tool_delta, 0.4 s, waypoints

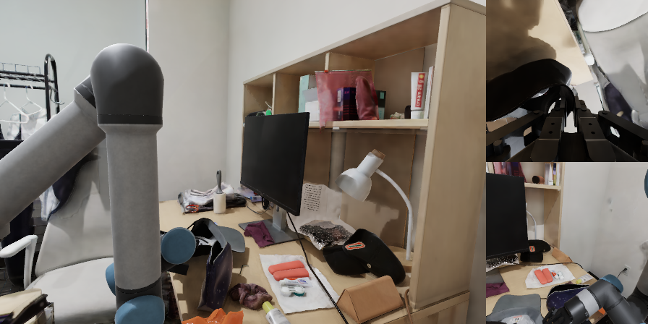R -202 356 795, -24 35 91, -95 -29 -14, 8. Camera 431, 0 12 99, 100 -3 0

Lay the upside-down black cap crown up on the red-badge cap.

R411522432499494495492
